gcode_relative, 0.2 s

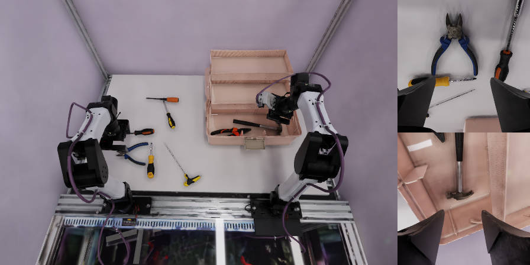R 365 -329 167, 33 28 -90, 94 -18 30, 58. L 256 339 102, 3 15 -99, 100 8 4, 87. Camera -205 -8 944, 52 2 -85, 3 -100 -1

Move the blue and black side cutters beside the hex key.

T1 G91 G1 X0.0 Y0.0 Z0.0 A0.0 B0.0 C0.0 S57.9
T2 G91 G1 X0.7 Y0.0 Z0.1 A0.1 B-0.1 C-0.1 S88.0
